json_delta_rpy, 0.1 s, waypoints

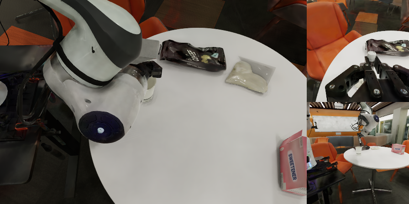R 580 -23 238, 20 83 -52, 97 -23 0, 17. Camera 583 -430 723, 4 48 -88, 100 -6 1

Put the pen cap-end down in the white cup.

{"arm": {"position": {"x": 1.9, "y": 29.9, "z": -90.0}, "rotation": {"roll": 9.0, "pitch": -2.1, "yaw": 0.3}, "grip": 0.00}}
